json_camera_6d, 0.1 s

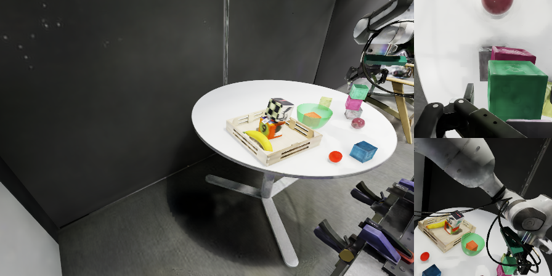R 722 -224 943, 4 82 58, -94 -17 31, 88. Camera 525, -4 -82 -57
{"arm": {"position": [0.722, -0.224, 0.943], "rotation": [-0.350, 0.551, -0.758, -0.936, -0.174, 0.306], "gripper": 0.088}}

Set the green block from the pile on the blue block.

{"arm": {"position": [0.722, -0.223, 0.943], "rotation": [-0.347, 0.550, -0.759, -0.937, -0.172, 0.304], "gripper": 0.084}}
